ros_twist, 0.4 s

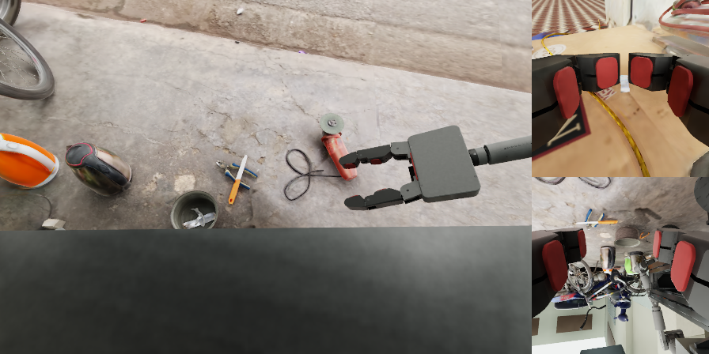R 425 -245 256, 1 85 -53, -100 2 1, 106. L -97 774 27, -74 57 -35, 62 78 -5, 2. Base. Camera 139 1 938, 41 -1 -91, -1 -100 0

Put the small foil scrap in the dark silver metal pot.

right_twist: {linear: {x: 0.001, y: -0.002, z: -0.002}, angular: {x: 0.00, y: 0.00, z: 0.00}}
right_gripper: {position: 0.106}
left_twist: {linear: {x: -0.002, y: -0.002, z: 0.005}, angular: {x: 0.00, y: 0.00, z: 0.01}}
left_gripper: {position: 0.000}
cmd_vel: {linear: {x: 0.000, y: 0.000}, angular: {z: 0.000}}
